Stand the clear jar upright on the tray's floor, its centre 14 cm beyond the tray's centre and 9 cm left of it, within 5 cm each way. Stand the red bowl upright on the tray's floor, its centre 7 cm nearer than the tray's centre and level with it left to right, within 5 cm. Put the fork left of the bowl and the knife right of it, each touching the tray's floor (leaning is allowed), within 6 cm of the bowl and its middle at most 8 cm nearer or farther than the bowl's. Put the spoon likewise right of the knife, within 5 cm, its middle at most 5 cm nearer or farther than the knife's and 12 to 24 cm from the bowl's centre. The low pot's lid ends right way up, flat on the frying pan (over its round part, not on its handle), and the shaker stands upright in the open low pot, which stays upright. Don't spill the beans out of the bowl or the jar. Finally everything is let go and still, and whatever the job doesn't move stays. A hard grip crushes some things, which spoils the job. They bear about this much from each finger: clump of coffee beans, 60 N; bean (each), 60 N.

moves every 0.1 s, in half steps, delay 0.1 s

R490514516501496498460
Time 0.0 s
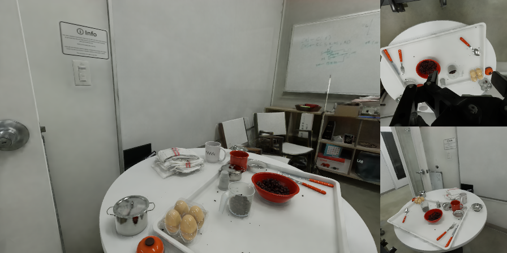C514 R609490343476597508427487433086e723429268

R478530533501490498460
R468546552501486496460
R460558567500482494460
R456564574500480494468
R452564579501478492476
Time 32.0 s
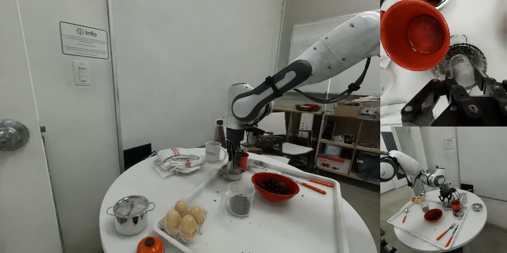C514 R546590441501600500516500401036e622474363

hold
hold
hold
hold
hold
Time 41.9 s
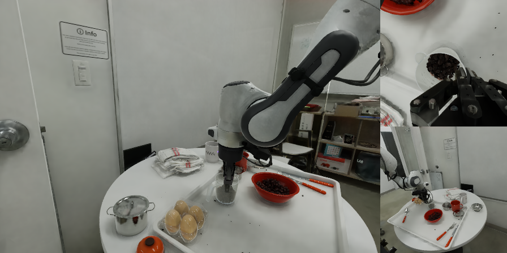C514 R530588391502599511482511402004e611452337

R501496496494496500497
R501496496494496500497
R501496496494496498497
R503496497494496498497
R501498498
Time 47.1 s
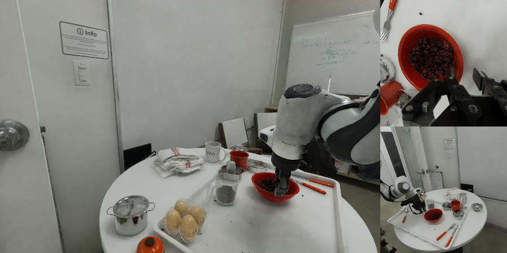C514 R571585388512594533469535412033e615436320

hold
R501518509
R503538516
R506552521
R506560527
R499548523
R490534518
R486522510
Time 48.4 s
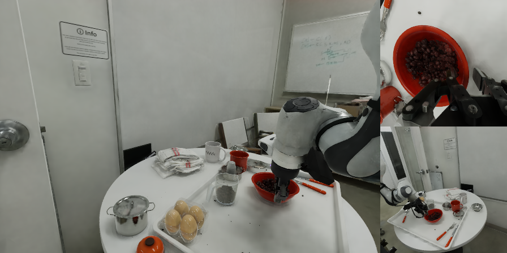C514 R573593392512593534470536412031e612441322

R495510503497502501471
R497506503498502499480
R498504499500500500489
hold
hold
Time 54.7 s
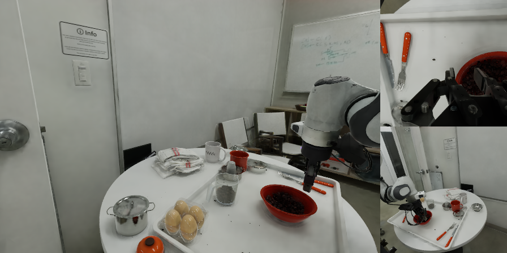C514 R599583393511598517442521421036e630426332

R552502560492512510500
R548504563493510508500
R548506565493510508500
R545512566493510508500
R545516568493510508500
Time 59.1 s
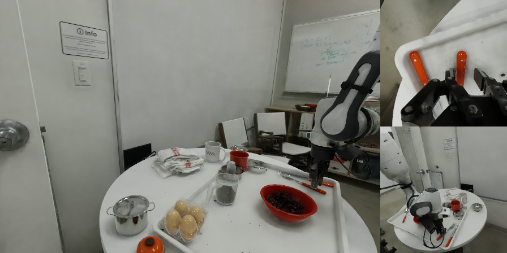C514 R625599419501600498420500440036e648439365

R495518515
R495516515
R496516511
R497514508
R499508504
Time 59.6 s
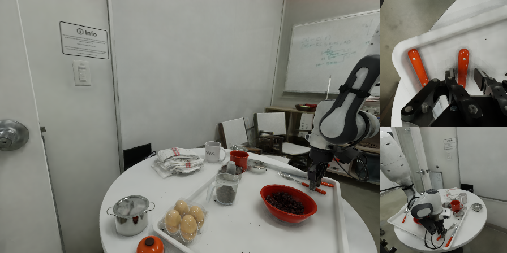C514 R625602421501600499420500440036e648441366

R499504502502500501465
R499502502500500500465
R500502500500500500468
R500500500500500500477
R500500500500500500485
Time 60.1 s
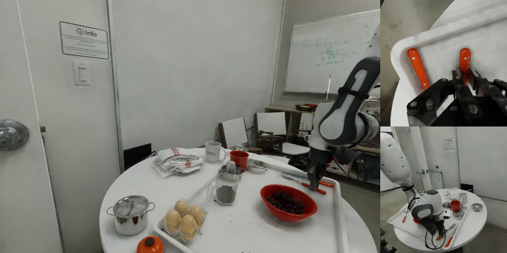C514 R625602421500600500420500440015e648441367

R501500498500500500486
R501482498500500500486
R501464498
R496434492
R492406485
R495416477
R501434471
R506458468
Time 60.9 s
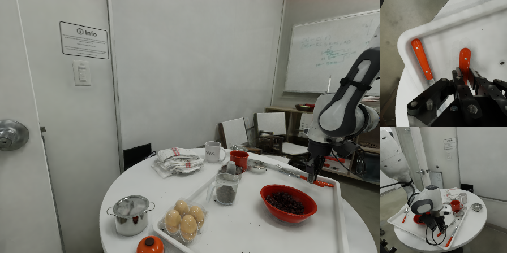C514 R623595423499600501420500440014e649437364

R508478469
R508486471
R506486475
R505484480
R504484489
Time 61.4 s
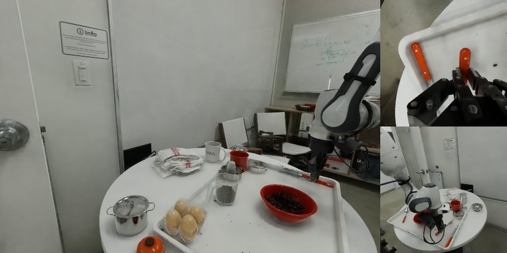C514 R623592420500600500421500439014e650434362

R506488496
R506494502
R503500503
R501504503
R499506502
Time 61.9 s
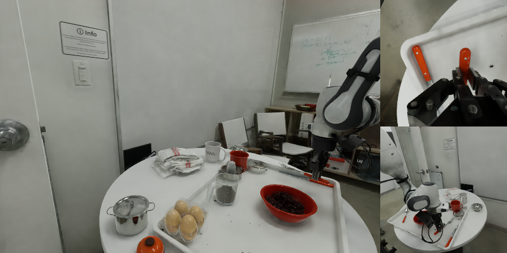C514 R624590419500600500420500440014e650432360

R499506502
R499506504
R499506504
R499506504
R499506504
R499506504
R494484498503496499490
R490462492503492499490
R477446473503490497490
R469434454503488497490
R462436432503490497490
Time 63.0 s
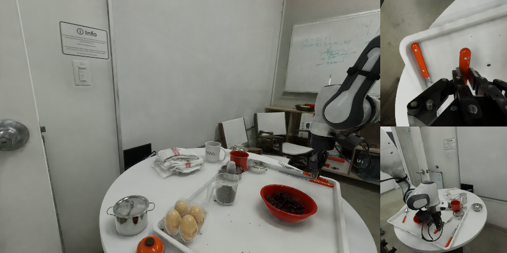C514 R621588418501600501422501437014e649431357

R461444417503490497490
R461454411503492497490
R461464411503492497490
R462472413503494499490
R461476417504494499490
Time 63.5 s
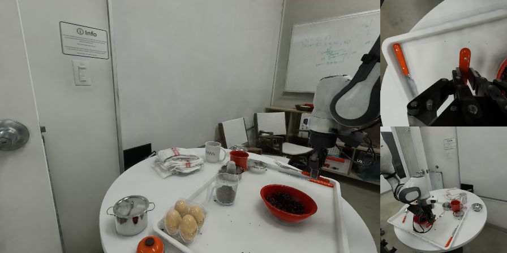C514 R612581405504600502426504433014e645424347

R459480421504494499490
R459482423506492500490
R457484422506492502490
R457484422506492502490
R457484422506492502490
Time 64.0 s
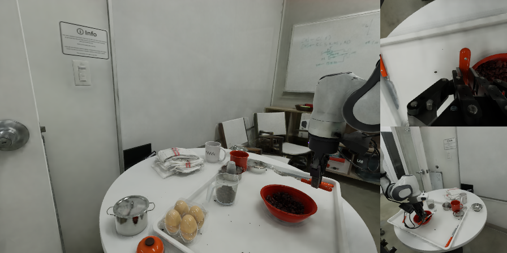C514 R602581390506600503429506430014e641422339

R456484424506492502490
R454484423504492501490
R454484425504492501490
R455486426504492501490
R455486426504492499490
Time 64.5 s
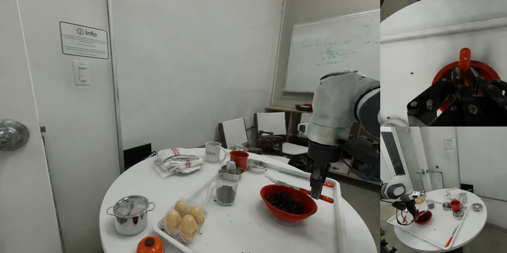C514 R592580375506600505433508426014e637421332

R456486424504492499490
R456486424504494499490
R458488425503494499490
R458490425503492499490
R464508437503492497490
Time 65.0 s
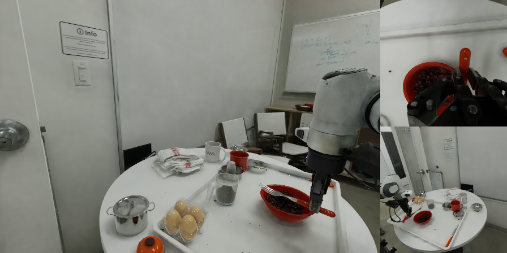C514 R583580360507599508436510424014e632421325

R469524449503492497490
R480552472503492497490
R486572491503492497490
R490566505503494499490
R490566511504494499490
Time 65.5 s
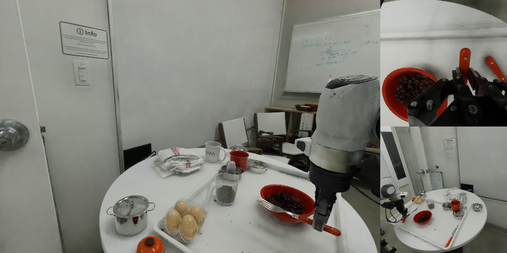C514 R579586350508599509440512421014e627424320

R488560511504494501490
R485552508504494501490
R485546506
R485540506
R485532506
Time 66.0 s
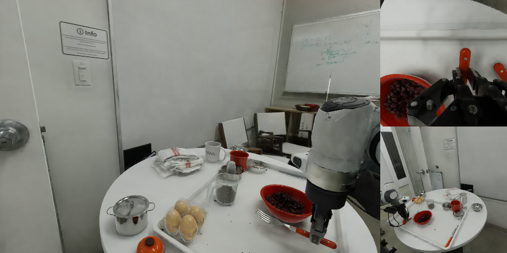C514 R580595351510599510442514419015e620431321

R487528506
R488522504
R488522504
R489522502
R489522502
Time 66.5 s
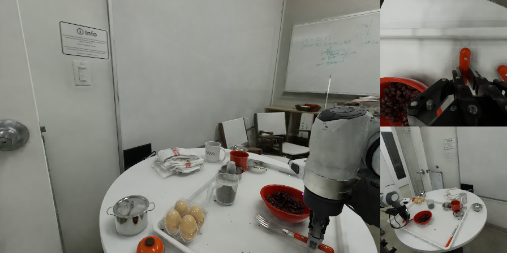C514 R579599352510599511443515419015e617435322

R489516502
R489512502
R489508501
R489504501
R489504501
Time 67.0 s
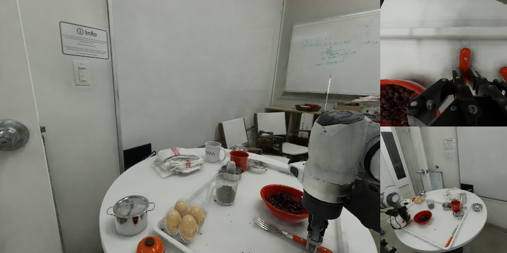C514 R579601352510599511443515419015e615436322

R489504501
R492504499
R494504500
R496502499
hold
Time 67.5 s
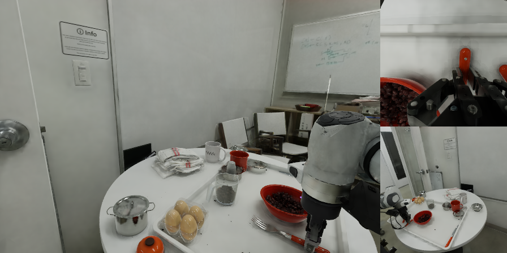C514 R578602352508599511443514419015e615437322

hold
hold
hold
R501498498500498500514
R501498498500498500512
R501498498500500500512
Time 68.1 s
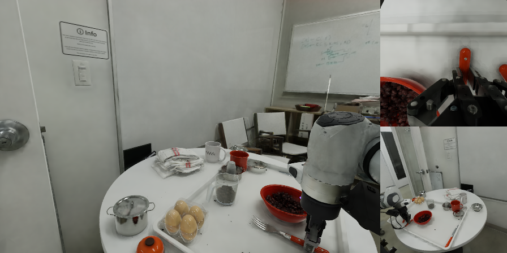C514 R578602352508599511443514419018e615437322

hold
R501480498498496499500
R497460495498492499500
R489446488496478501509
R484434478491464501509
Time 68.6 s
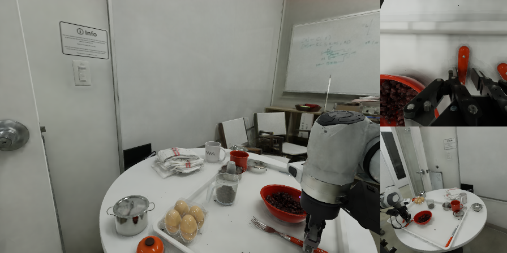C514 R576600352507599512445514418028e615436322

R477434463487454500506
R471440454485450499500
R466452451488452498500
R467464455490456499500
R472476463492464497500
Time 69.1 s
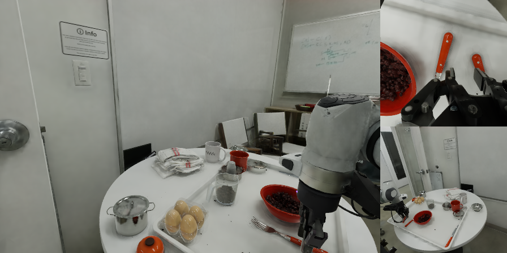C514 R568592344502600507467508406036e620431324

R475488473492464497500
R479498480492466497500
R481502487492468497500
R484506490492472497500
R489514496495474496500
